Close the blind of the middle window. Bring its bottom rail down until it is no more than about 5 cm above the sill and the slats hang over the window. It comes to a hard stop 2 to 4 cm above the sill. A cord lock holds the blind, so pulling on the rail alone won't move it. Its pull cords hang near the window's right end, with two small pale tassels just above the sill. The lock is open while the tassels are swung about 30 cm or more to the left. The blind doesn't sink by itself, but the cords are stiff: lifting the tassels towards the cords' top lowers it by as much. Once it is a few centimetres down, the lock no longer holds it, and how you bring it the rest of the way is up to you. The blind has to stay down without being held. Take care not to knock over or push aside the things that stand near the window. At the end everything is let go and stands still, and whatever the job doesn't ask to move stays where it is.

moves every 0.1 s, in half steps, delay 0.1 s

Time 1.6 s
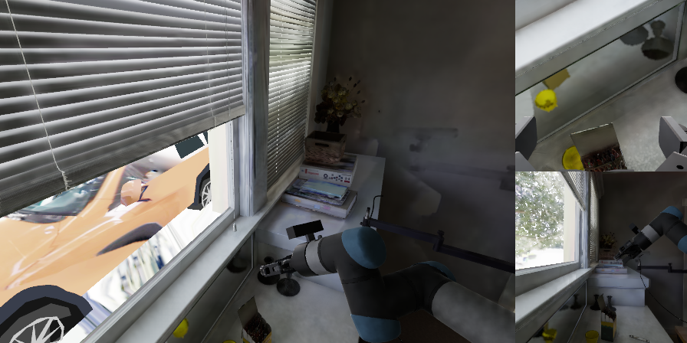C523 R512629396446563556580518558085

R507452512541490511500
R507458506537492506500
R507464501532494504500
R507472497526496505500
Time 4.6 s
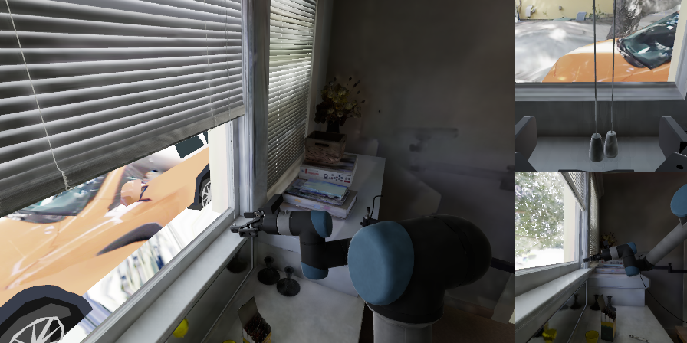C523 R483631450412526541543501590085

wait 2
R490498506502500499460
R479496513502500499460
R470494517500500500460
R477496512500500500460
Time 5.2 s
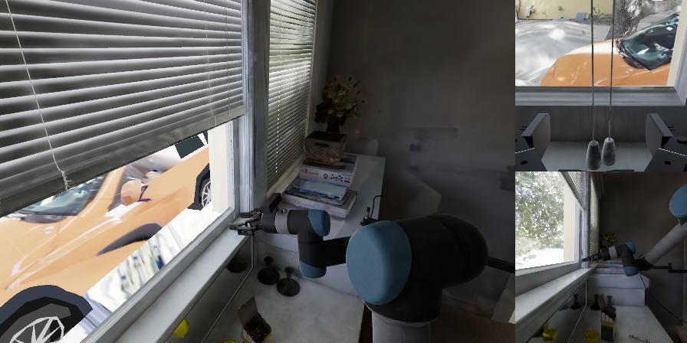C523 R481631451413526541543500590060

R486498503500500500460
R496500500500500500460
R497500499500500500474
R497500499500500500489
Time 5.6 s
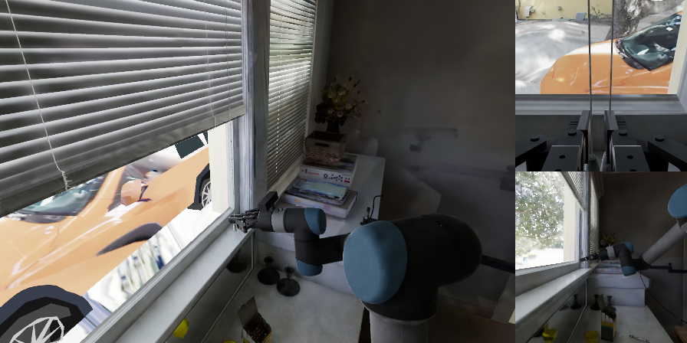C523 R479630452413526541543500590007

R495500487498500501500
R492500475496500500500
R491500467494500500500
R493500466
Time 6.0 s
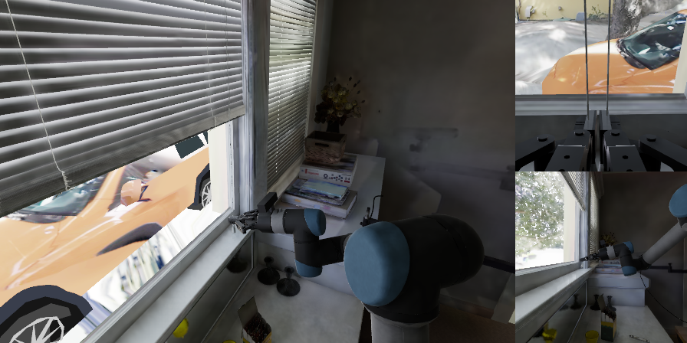C523 R478630450413526541543501590003

R492500464494500502497
R492500464
R490500465494500500497
R491500467
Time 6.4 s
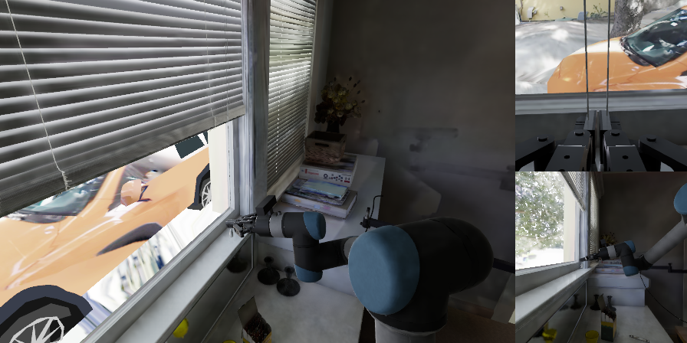C523 R477630444412526540543504590003

R491500467494500500497
R493500466
R492500464494500502497
R492500464494500502497
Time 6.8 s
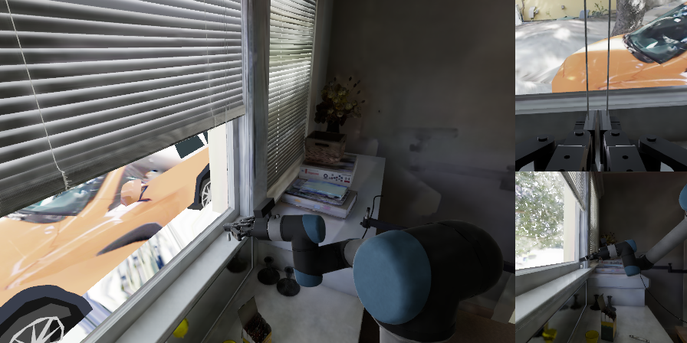C523 R475630439412527539543507590003

R490500465492500501497
R490500465494500500497
R492500464
R493500466496500500497
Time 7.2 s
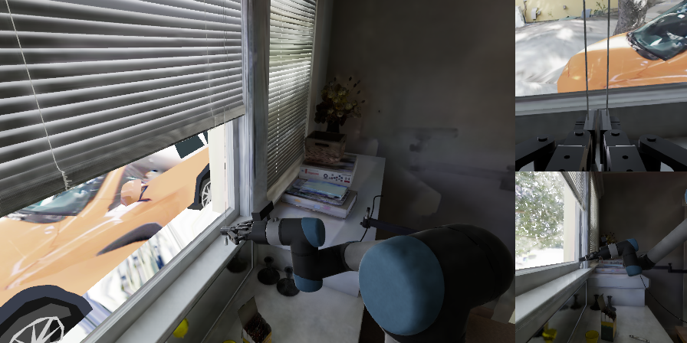C523 R474629433412527538542510590003

R493500466494500500497
R490500465492500501497
R489498463494500502497
R490498465494500502497
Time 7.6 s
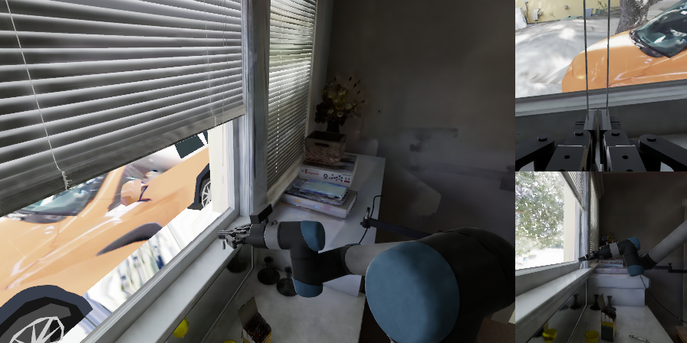C523 R472629427412528538542514590003

R490498465
R490498465494500500497
R489498463494500500497
R491500467494500500497
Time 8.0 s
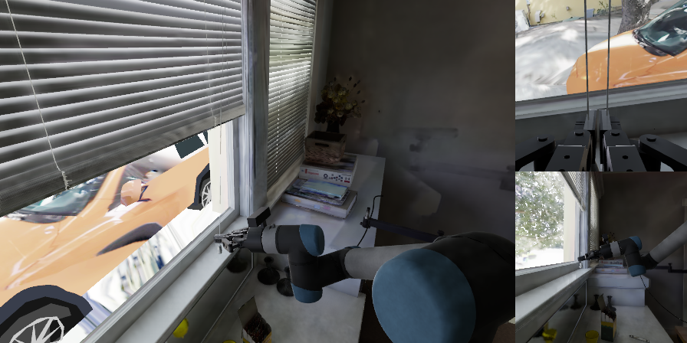C523 R470628422411528537542516589003

R491498467494500500497
R489498468
R488496466494500500497
R488496466494500502497
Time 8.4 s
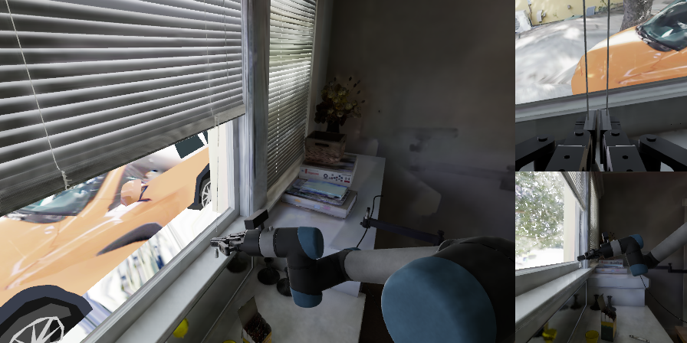C523 R469627416411529536542519589003

R490496465494500502497
R490496465494500502497
R490496465
R489496468494498500497
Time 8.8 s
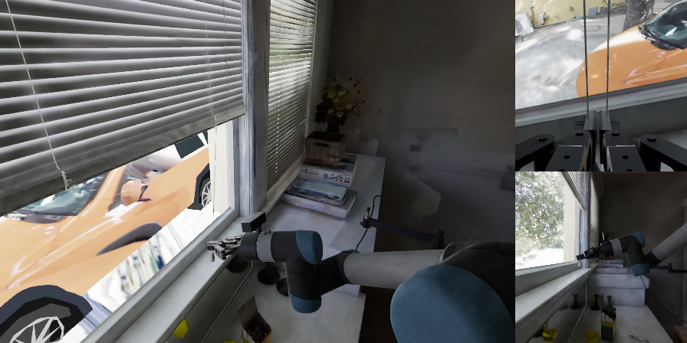C523 R467626411411528535542523588003

R489496468
R489496468494500500497
R488494466494500502497
R488494466493500503497
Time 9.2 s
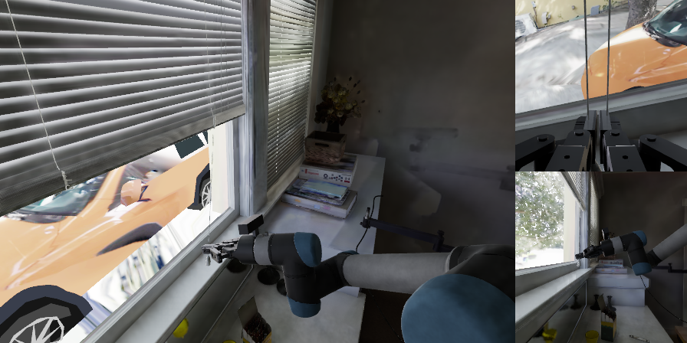C523 R465625406410529534541525587003

R488494466494500502497
R486494465494500500497
R486494467
R487496469494500502497
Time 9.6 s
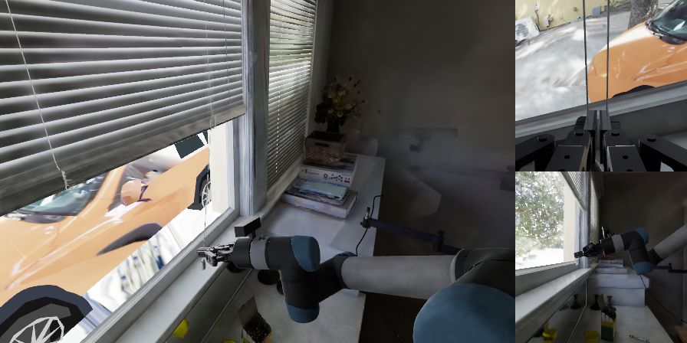C523 R462623400410528533541529587003

R489494468
R486494467494500502497
R486494467494498500497
R487494469494498500497
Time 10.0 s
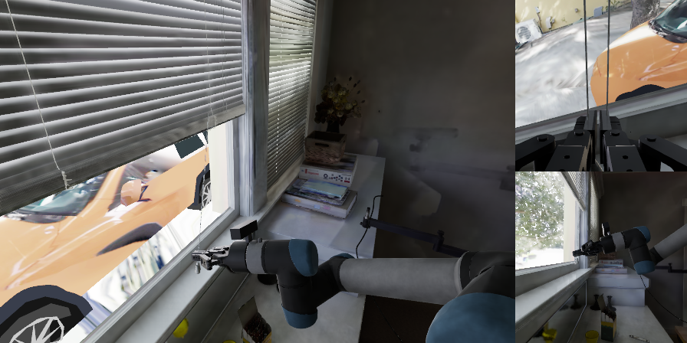C523 R460621395410528533541531586003

R487492469494500502497
R486492467
R484492467494500502497
R487492469494500500497
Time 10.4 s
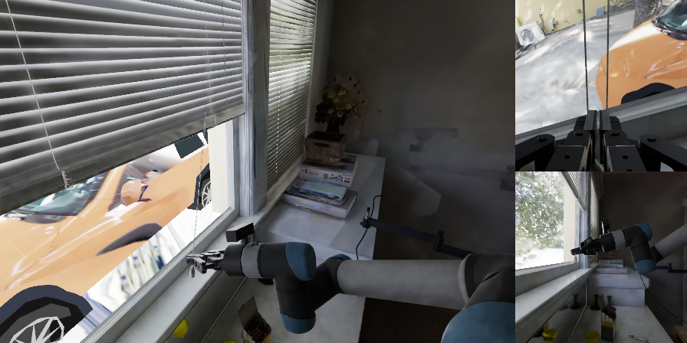C523 R458620390409527532540534585003

R488490470494500500497
R487488469494500500497
R485488469
R487482473494498502497
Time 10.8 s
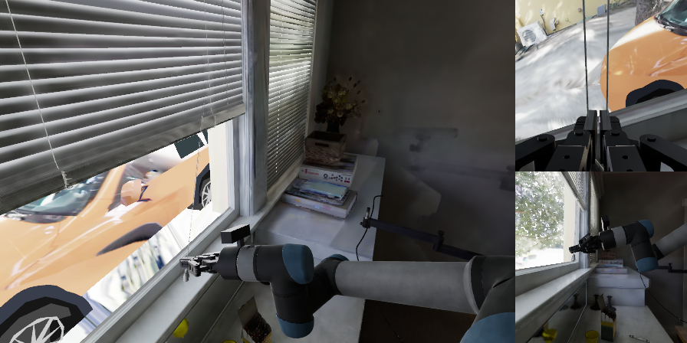C523 R456618385409528531540537584003

R491476478
R492472482494500502497
R496468484
R497464488
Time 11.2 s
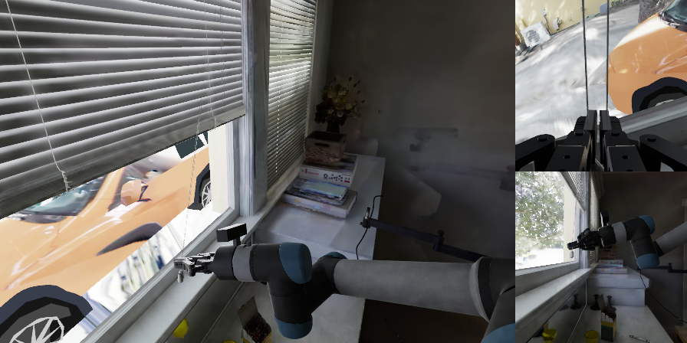C523 R454614381409528530539540583003

R498460490499500503497
R496462491
R498462494497500503497
R501460497
